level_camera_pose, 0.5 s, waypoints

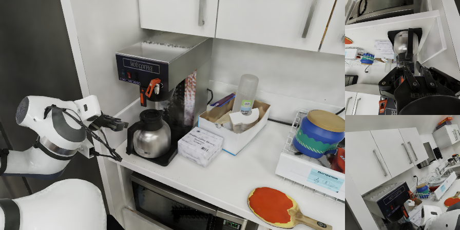R -188 487 704, 52 56 64, -78 2 62, 37. Camera 703, 0 54 84, 100 0 0
R453622426552556564422502562037

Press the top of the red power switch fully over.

R452588426544550574414501551003
